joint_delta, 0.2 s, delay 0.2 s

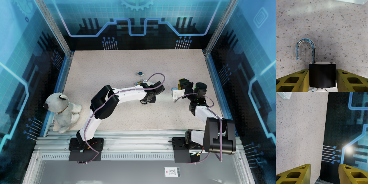R joints -6 68 20 28 -25 -99, 346 -272 141, 89 33 -33, 31 11 94, 31. L joints -58 126 94 -42 -19 -46, 299 -68 33, 41 -4 -91, -17 -99 -3, 31. Camera -190 -7 946, 51 0 -86, -1 -100 -1

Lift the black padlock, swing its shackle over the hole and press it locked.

R503503501502495500501 L534441579376566642469
